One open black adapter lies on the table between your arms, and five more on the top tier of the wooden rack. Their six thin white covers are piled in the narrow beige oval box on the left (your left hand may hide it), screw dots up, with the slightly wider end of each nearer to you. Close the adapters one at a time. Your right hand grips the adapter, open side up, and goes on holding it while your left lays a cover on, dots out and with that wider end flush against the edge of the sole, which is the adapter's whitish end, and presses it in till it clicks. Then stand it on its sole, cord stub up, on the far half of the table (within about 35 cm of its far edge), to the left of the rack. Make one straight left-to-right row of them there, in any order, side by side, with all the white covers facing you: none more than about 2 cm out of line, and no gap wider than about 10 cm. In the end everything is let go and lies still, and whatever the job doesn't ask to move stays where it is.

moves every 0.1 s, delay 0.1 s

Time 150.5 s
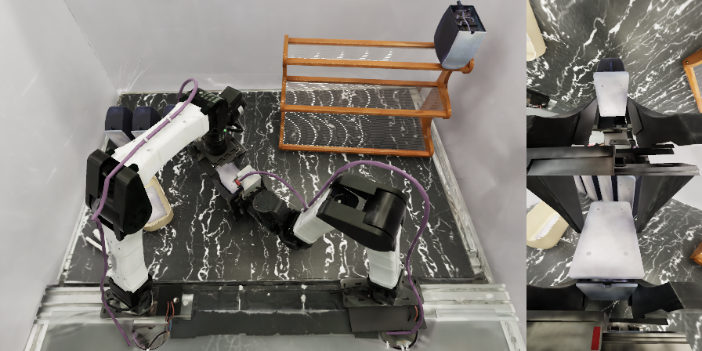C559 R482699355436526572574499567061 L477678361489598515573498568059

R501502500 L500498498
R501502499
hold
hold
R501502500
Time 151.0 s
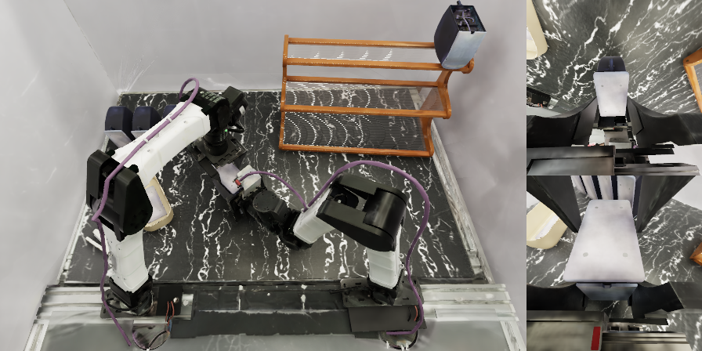C559 R482699355436526572574499567061 L477677361488598515574499568059

R501502499
hold
R501502500
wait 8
L500503500
L500506500499500501490
L500509499498500502490
L500512499497500502490
L500515499496500503490
L500516499496500503490
L498524495494500502490
L496531491492500502490
L494535488490500503490
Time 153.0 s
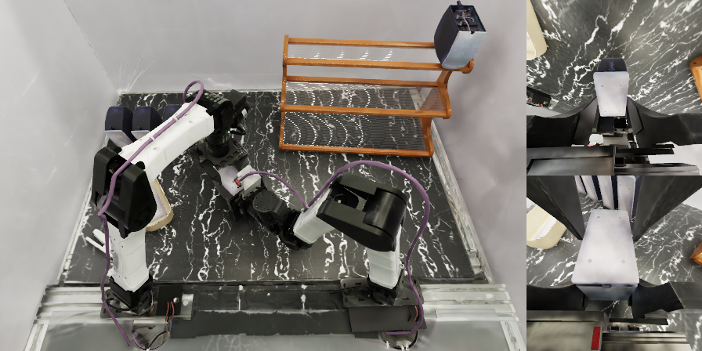C559 R482699355436526572574499567061 L477681361486598511573502568059

L492539484488500505490
L490545480485500507490
L489549477483501509490
L488548477483500509490
L488546479484500509490
L491533485488500506490
L495520491493500502490
L498507496497500499490
L500495500501499497490
L500496499
L501497498
L501500498
L501503498499500498490
L500503498
L500503498
L501503498
L501503498
L500503498
L501503498
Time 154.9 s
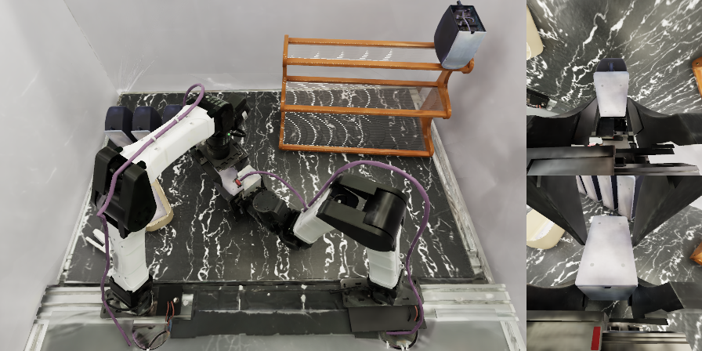C559 R482699355436526572574499567061 L478682361487599511574502568059

L501503498
L501503498
L501503498
L500502499
L500503499
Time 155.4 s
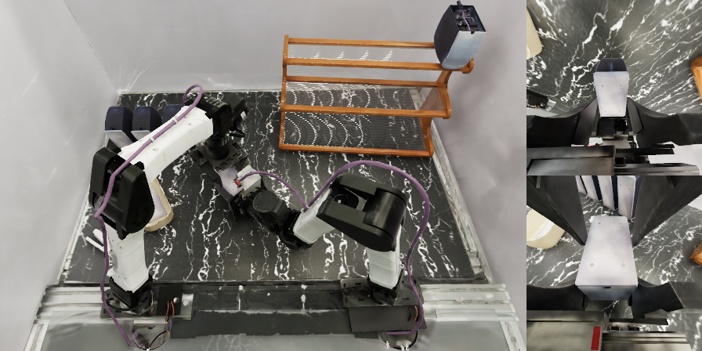C559 R482699355435526572574499567061 L477682360488599512573501568059

L500502499
R500501500500500499526 L500502499498500501532
R500501500500500500526 L500502499499500501532
R500499499500500500524 L500502499499500501528
R493483503503500506500 L499502500
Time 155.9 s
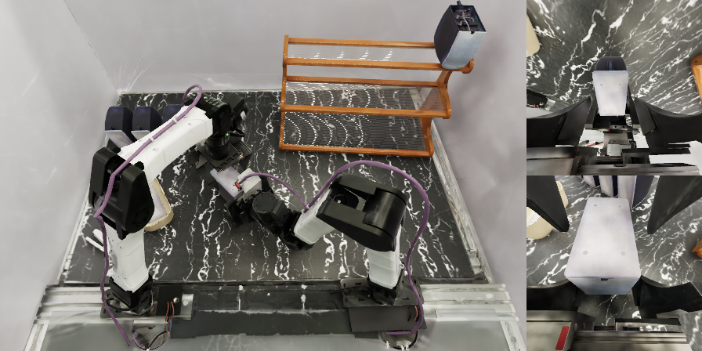C559 R485704354438534571574496567085 L478683360490599511573500568089

R495471498505500510500 L500503500498501501500
R501467491506500511500 L500505499497501500500
R514461478506500511500 L503507497492502494500
R522454471507501512500 L506506496489503489500
R534452470506502510500 L506507496485503484500
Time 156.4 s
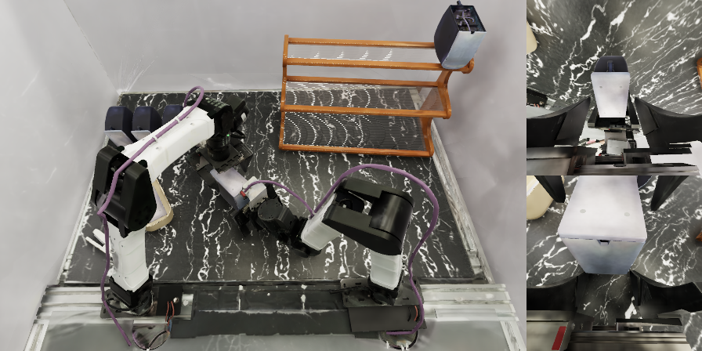C559 R491707347438539568572494569086 L478685360491599507573502568090

R541452475505503508500 L506507497483503480500
R549452488503504505500 L506510498484503480500
R554453498501505501500 L506511500485502481500
R552446515501507503500 L506512499488502485500
R551442527502508505500 L505513498490502488500
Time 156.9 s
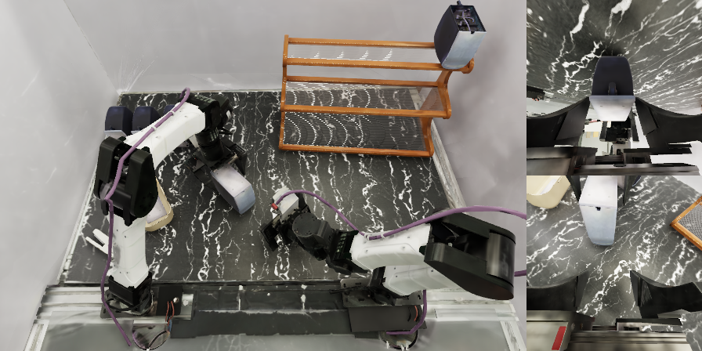C559 R510694336438538569573494568086 L477691360510599487572502569090

R549441534503508505500 L505508499494502492500
R544434535504506505500 L504503499496502494500
R539423538507505507500 L503500498498502496500
R539417538510504508500 L503499499499501497500
R542417539511505507500 L502498499
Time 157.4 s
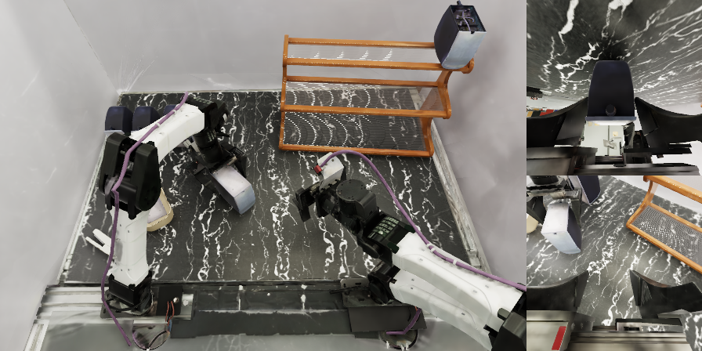C559 R534677349451537579585499553086 L478694360517596480573502568090

R544418539512505506500 L501499499
R547416541513506505500
R548415542514507503500
R550417543514507502500
R551417543515507500500
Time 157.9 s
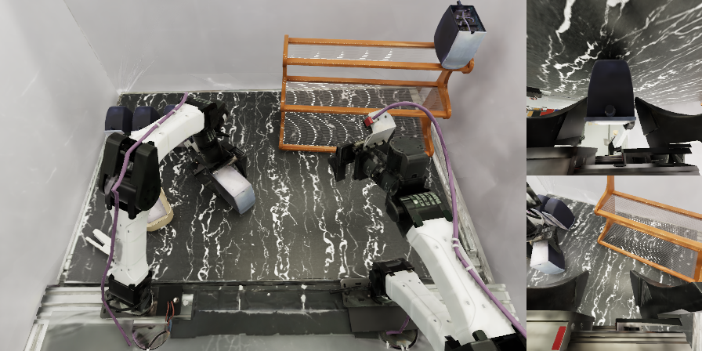C559 R557656363466534587593504535086 L478694360518596479573501568090

R555416543517508499500
R558416544518509498500
R562419545518510496500
R565425546517511495500
R568432546516512494500
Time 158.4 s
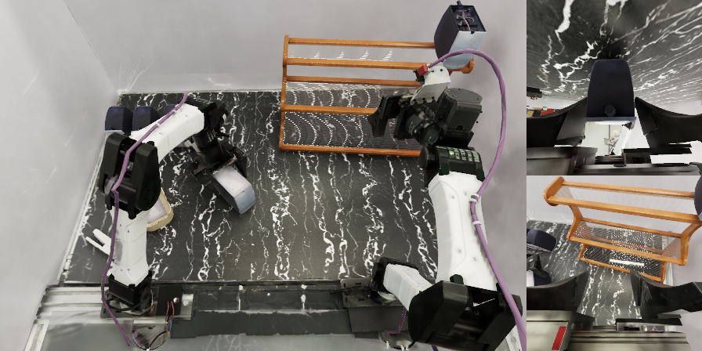C559 R581639379481532593598506518086 L478694359518596479573501568090

R569435545515512494500
R570434545515512493500
R572433545515513493500
R568434541515512492500
R563436537515511492500
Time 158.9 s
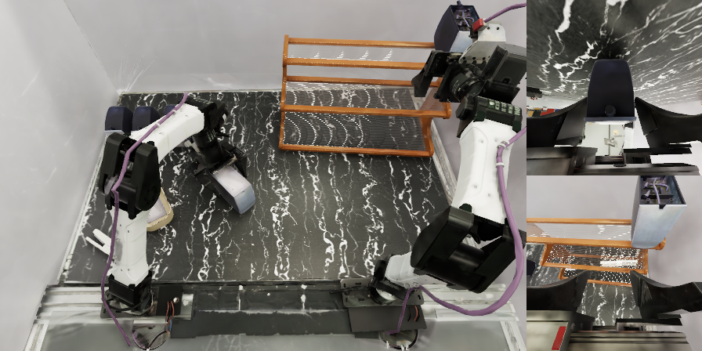C559 R607628396498530595600506500086 L478694359518596479573501568090

R548443527514509492500
R536448519514507492500
R521456509512505492500
R514458504512504492500
R511459503512503492500
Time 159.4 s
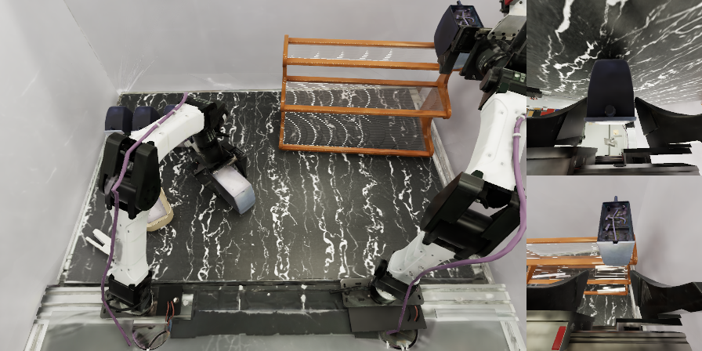C559 R620622404506529596600505492086 L478694359518596479573501568090

R511460503513502492500
R511459503513502492500
R511459503513502492500
R509461504513502492500
R508468504511502493500
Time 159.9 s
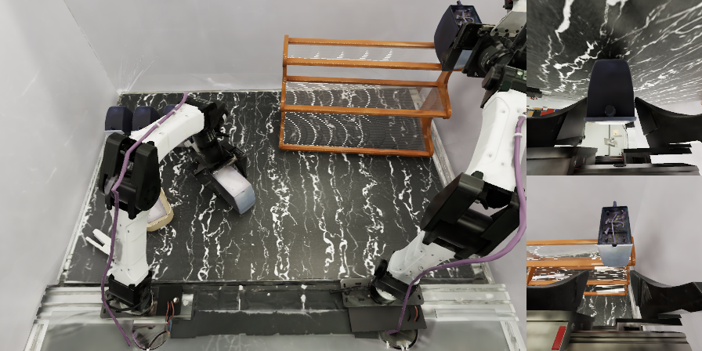C559 R621619404507527596600504491086 L478694359518596479573501568090

R506478504509501495500
R503484503507500496500
R502487501505500497500
R500492500503500498500
R499497499
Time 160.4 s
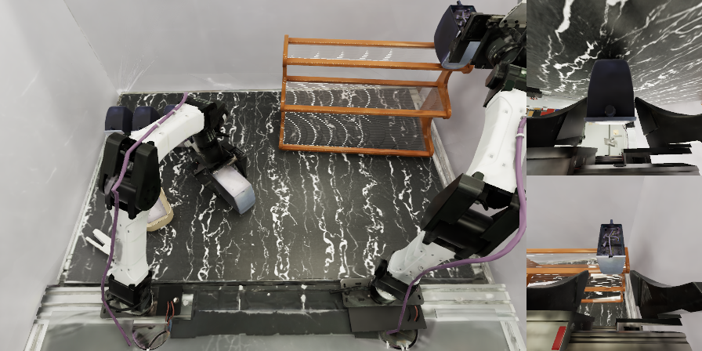C559 R623613405509519598600500490086 L478694359518596479573501568090

R498499499
R498500499
R498501498
R499501498
R499501498
R498501498
R498501498
R499501498
R499501498
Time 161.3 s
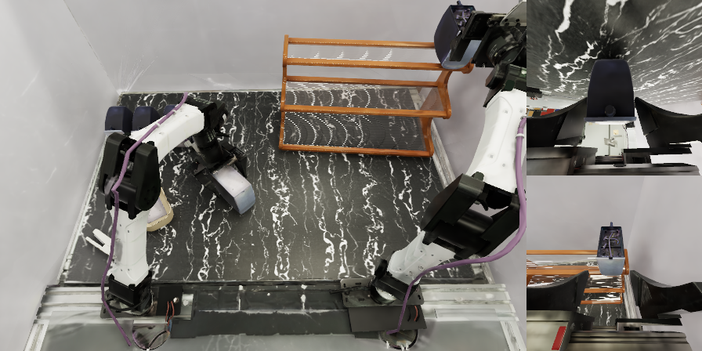C559 R623612405510517598600499490086 L478694359518596479573501568090

R500503499
R500504500
R500504500
R500504500
R500505501 L500499500500500500460
R500504503500499501500 L500499500500500500460
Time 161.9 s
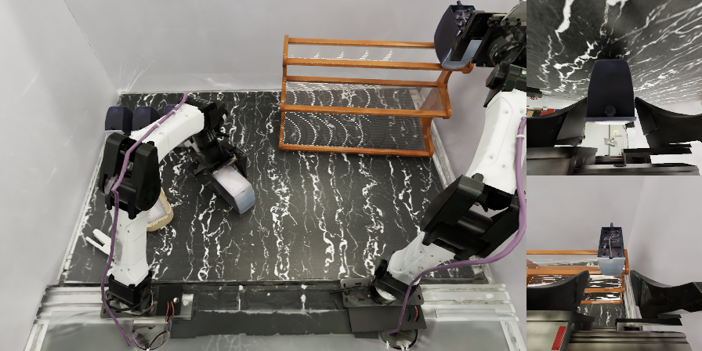C559 R623611405510517598600499491086 L478694359518596479573501568085

R500506506501499500500 L500499500500500500461
R501508509502499500500 L500499500500500500481
R502512512 L500492500501501501481
R503511515503499500500 L500485501502501501481
R502510519503499500500 L498465501509502505490
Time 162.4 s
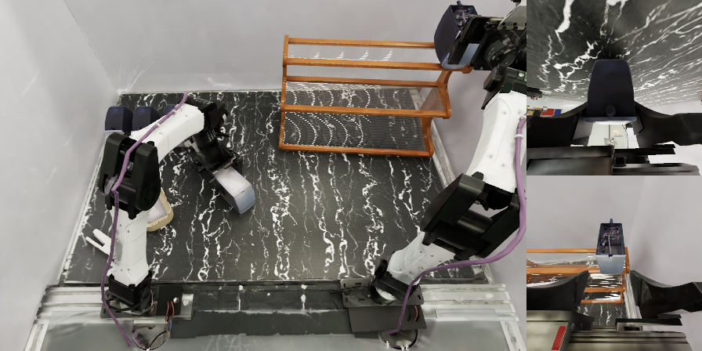C559 R623614406509518598600499491086 L478694359518596479573501568061

R502511522 L496444502515504509490
R502515526 L492425508527506515490
R501519529 L492408513537508517490
R500520530501499501493 L497412526546510516490
R499518529501499501493 L499425539551510515490
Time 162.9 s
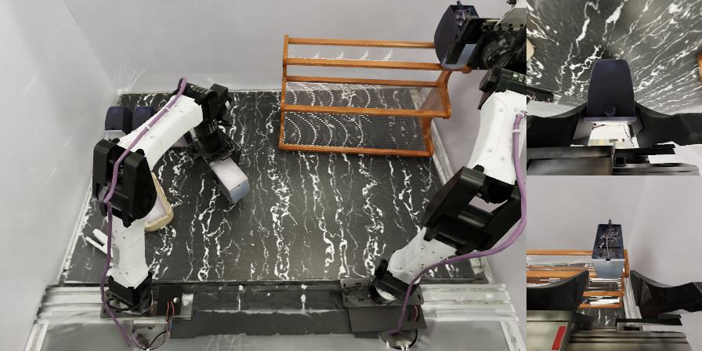C559 R625617410509517598600499491086 L476680363503600501578497562061

R499515528502500501490 L502443552553510515490
R499514528502500501495 L505455564556510515490
R499514528502500501495 L508459568557511514490
R498514528501499501500 L510454568559512513490
R498510524 L511444567559511511490
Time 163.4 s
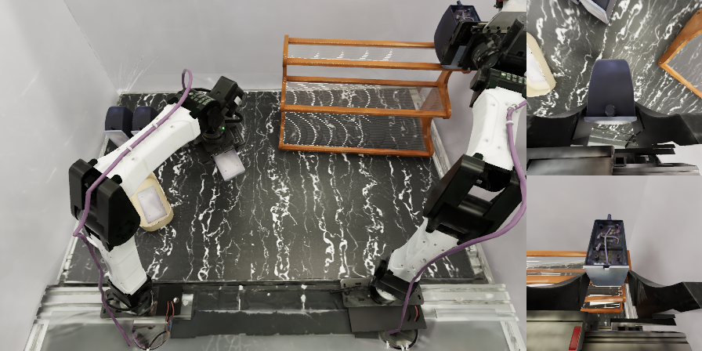C559 R625623416509518598600499491075 L476670372489588546589488543061

R497505521 L512433566561511509490
R497497516504499500500 L511427563560509507490
R497493514504499500500 L510423559559507505490
R497492513504499500500 L509421554557505504490
R497494513504499500500 L508417550556504502490
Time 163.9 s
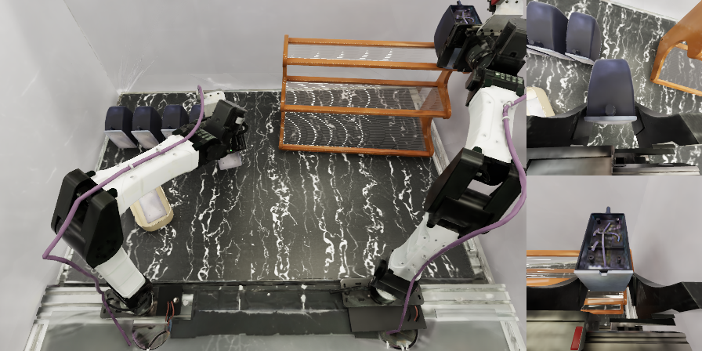C559 R625627419509520598600499491074 L476672384491561579598491518061

R496496512503499501500 L507414547557503501490
R496498512503499501500 L505410543558503500490
R497499511 L505413541556504499490
R498498507 L504419540555504499490
R500496503 L502433542550504498490
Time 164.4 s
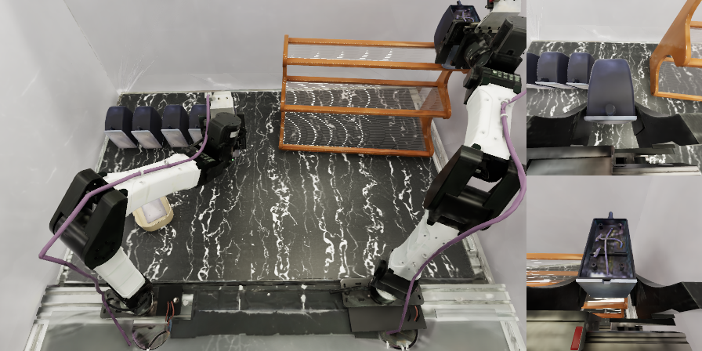C559 R625627422508518598600499492074 L477670392496535594600499504061

R500495500 L502448545545504498490
R500496499 L498463551538502497490
L496472553532502495490
L497472549527501494490
L500463541525501492490
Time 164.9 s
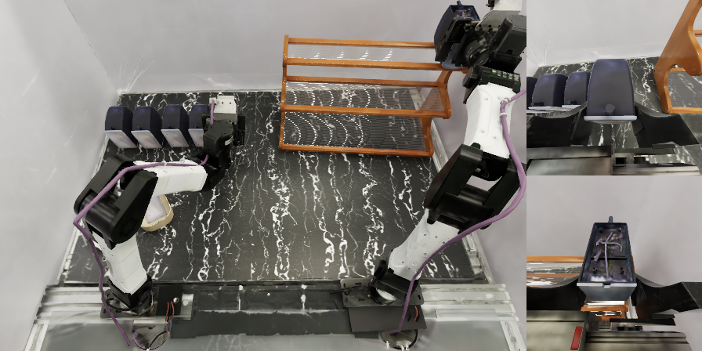C559 R625625423508516598600500492074 L474678404499518598600508500061

L507451534525501490490
L510445531525501488490
L512440527525501488490
L511440524524500488490
L510438524525500488490
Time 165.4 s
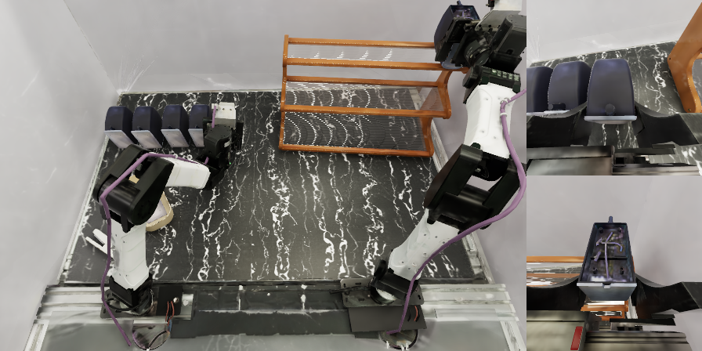C559 R625625423508516598600500492074 L471689408499523597599512498061

L509435523525499488490
L510432523526499488490
L511430523526499488490
L511430523526499488490
L511430523526500488490
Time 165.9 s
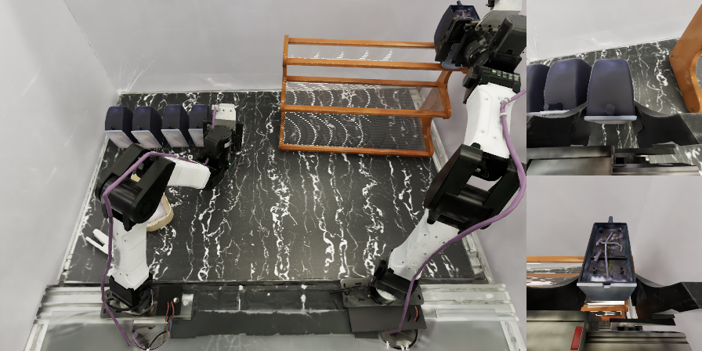C559 R625625423508516598600500492074 L471690409499523597599513498061

L510432521525499488490
L507440516523499489490
L505451511519499490490
L502463506515499492490
L501471504512499494490
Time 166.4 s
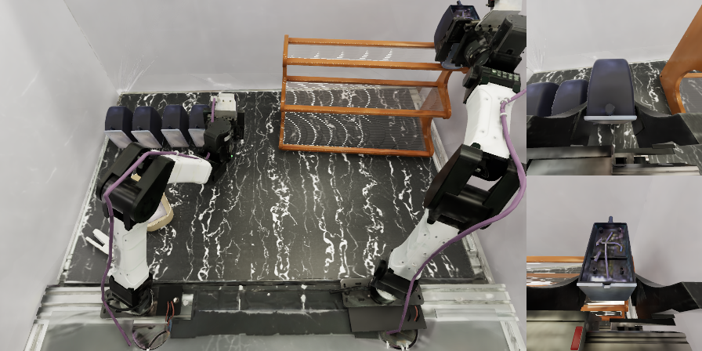C559 R625625423508516598600500492074 L474680414500511599600507499061

L501476503510500494490
L501479502509500495490
L502483501507500496490
L501487501505500497490
L501492500503501498490
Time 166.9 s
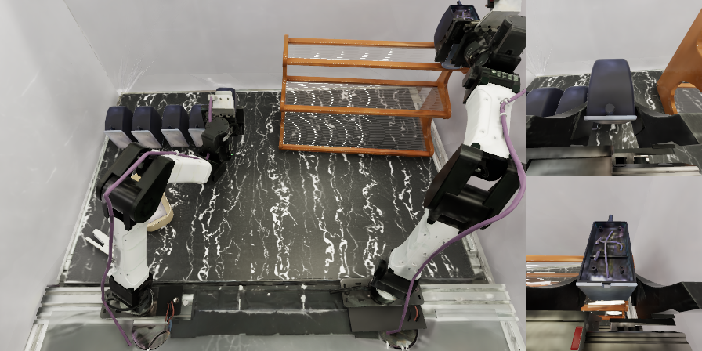C559 R625626423508516598600500492074 L474675415499503600600503501061

L501496500
L501498499
hold
hold
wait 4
R500500500500500500466 L500504499
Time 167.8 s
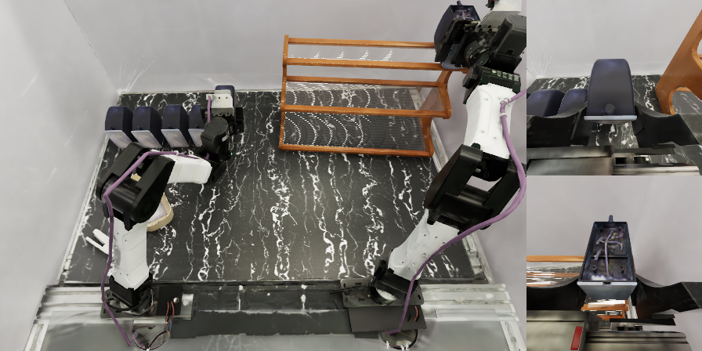C559 R625626422508516598600500492074 L474673415499501600600502501061

R500500501500500500466 L501507499
R500500501500500500476 L501515499498500499490
R500499500500500500480 L501524499
R500493500501500499480 L501533499496500499490
R499487500502500499480 L501543500495500499490
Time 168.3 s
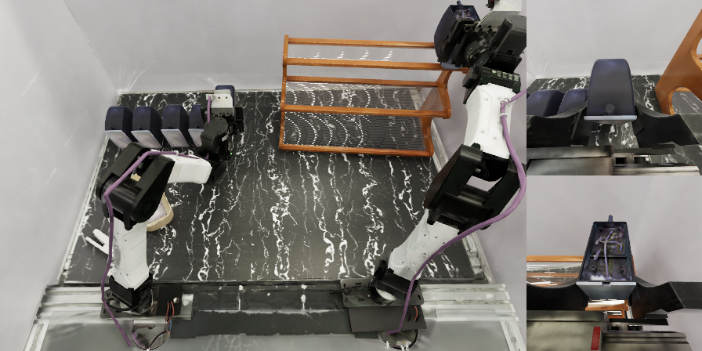C559 R625626422508516598600500492061 L474673415499500600600501501061

R499472499505500498490 L500553499493500500490
R498457499507500497490 L500558499492500501490
R497443494510499495490 L499555498492500501490
R497429491514499493490 L499548498494500501490
R495425477518498492490 L499539498496500500514
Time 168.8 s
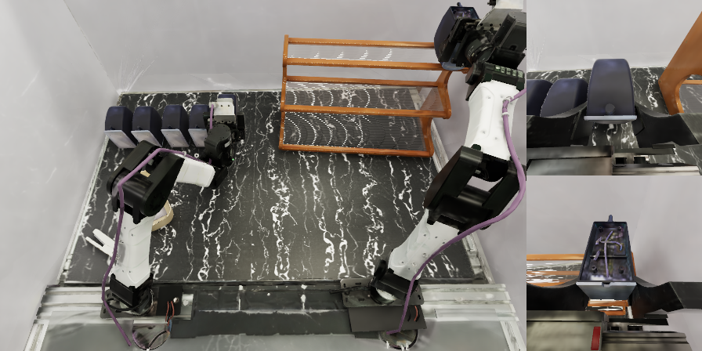C559 R624625421509521597600502491061 L474684416499505600600502501061

R494421462520497491490 L499533497497500500512
R491424440521496491490 L498529497497500500511
R489428425521495491490 L498543495491500503500
R490436419519496491490 L499555494486500506500
R490444423518496491490 L499561493483500508500
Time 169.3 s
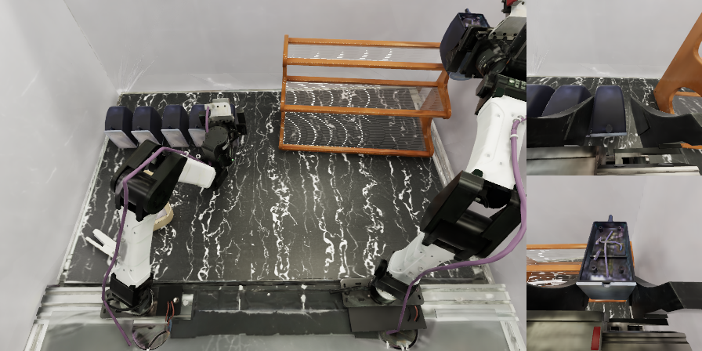C559 R622620403508520598600503491061 L474678417499492600600495501073

R484455434516495491490 L499563490482500508500
R479467442514495491490 L499563487481500508500
R460481460511492492490 L498561476481499509500
R445491473509489492490 L496558464481498509500
R432498485508487492490 L495548450480498509511
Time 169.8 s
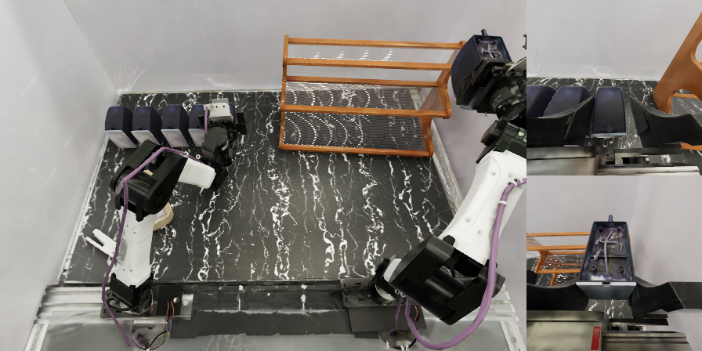C559 R615617377509514599600502491061 L474678416499492600600494501073

R427501491508486492490 L498531442481498509511
R430502493509489493490 L496521439477498509509
R435501494510492493490 L490525439472498510500
R438499495511494494490 L475548442461494509500
R440496497512495496490 L462573444452491508500
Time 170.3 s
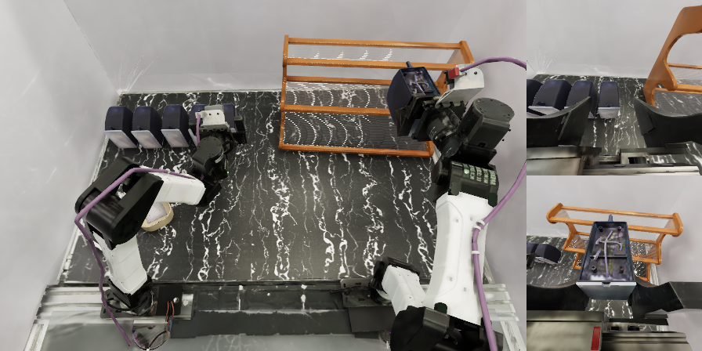C559 R583631371488520597599501512061 L474664398500494600600490499084

R439492499513495498490 L453592446445490508500
R438489501515495500490 L446603444440489509500
R435485502516494503490 L439603439437489508500
R431480504518494507490 L434595433436489506500
R428476505519493510490 L433583426434489502500
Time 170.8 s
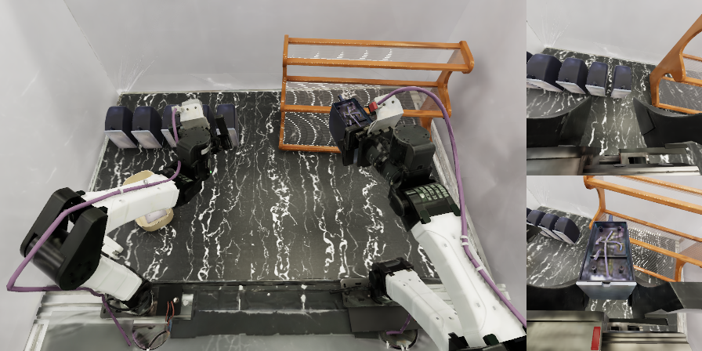C559 R554647364471529591595496532061 L463666387493523597598485511084

R424473507519493514490 L432572421433489498500
R422475508518492516490 L429564415430487494500
R420476507516492517490 L426562408426486491500
R417477505515492518490 L420559407426485489500
R415477504513492520490 L417554408426483488500
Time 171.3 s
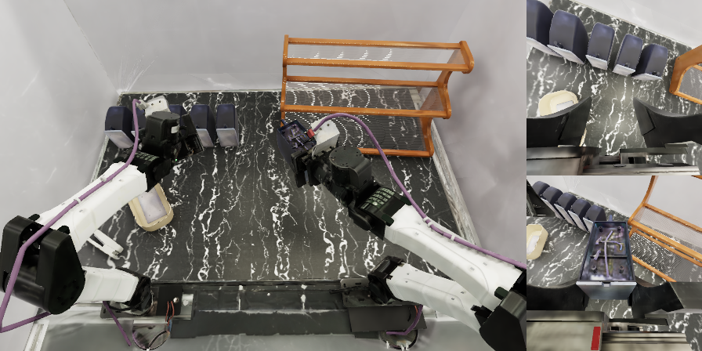C559 R524660359453530583586494550061 L442670379487558580595483528084

R413480502512491520490 L421553415432483488483
R413483501510491520490 L433556424437484487483
R417484502509492520490 L461567431446491489488
R419482503508492520490 L489573438455498491500
R433477507508495520490 L508570444463503493500
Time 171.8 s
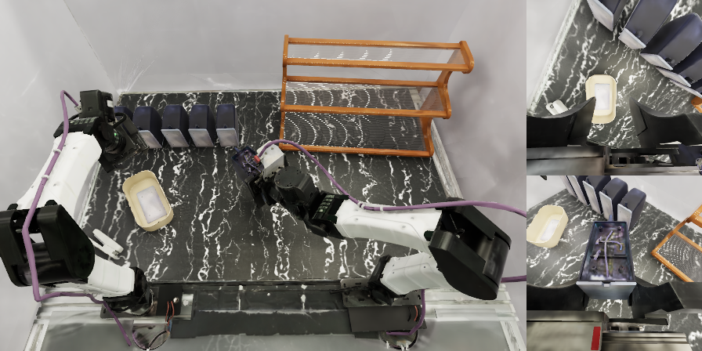C559 R497678353441537572576494565061 L411674370480585548581487557067

R444474511509498520490 L511569448467504494500
R460473512509500519490 L509567450469503495500
R469478513508501517490 L508563452470503496500
R475474513508502517490 L508552455472502497500
R477472513508502517490 L507545456473502497500
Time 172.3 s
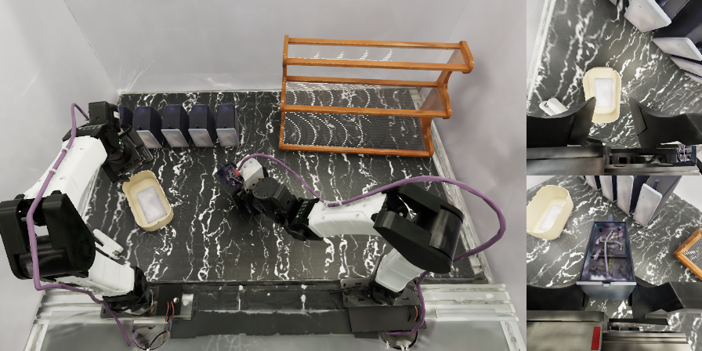C559 R488690352439541568572494569061 L413683367484590541582489556067

R479467512508502517490 L507542456473502497500
R480465511508502517490 L507542455473502497500
R481465511508502516490 L508542454472502497500
R481466510508502516490 L508542454472502497500
R482467510507502516490 L507539455473501497500
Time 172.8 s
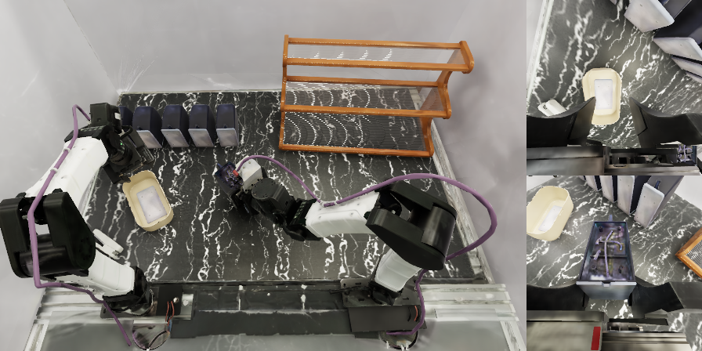C559 R487690352438540568572495569061 L413686366484590540582490556067

R482467510507502516490 L505529459477501498500
R483468510507502515490 L504516466482500498500
R484469509507501514490 L503506473488500499500
R486470508507501512490 L502502479491500499500
R487472507506500511490 L502501484493500500500
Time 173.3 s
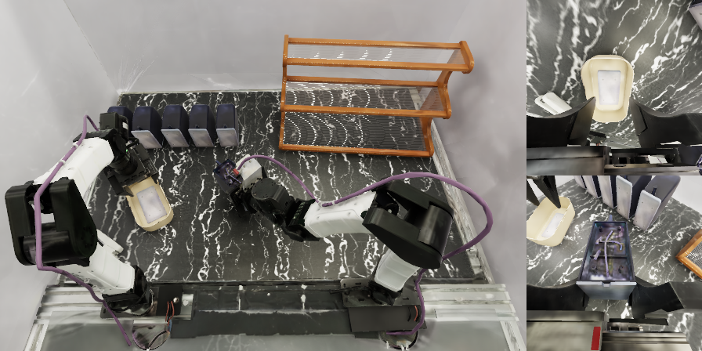C559 R485689353438535570574497568061 L414694359487596525583497556067

R489476505505500509490 L501501488495500500500
R491480504504500507490 L501500492497500500500
R493485503503500505490 L500500496
R496491502501500503490
R499497500
